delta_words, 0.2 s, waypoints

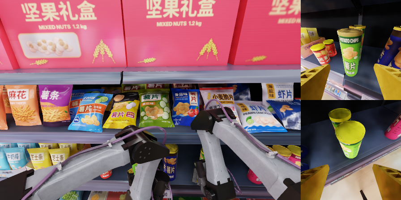R 274 632 476, 36 60 71, 89 0 -45, 92. L -51 571 485, -30 15 94, 95 1 30, 92. Camera 385, -1 40 92, 100 2 0

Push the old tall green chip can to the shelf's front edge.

R right 1 tipaway 0 open 1 L right 1 up 3 tipaway 0 open 1
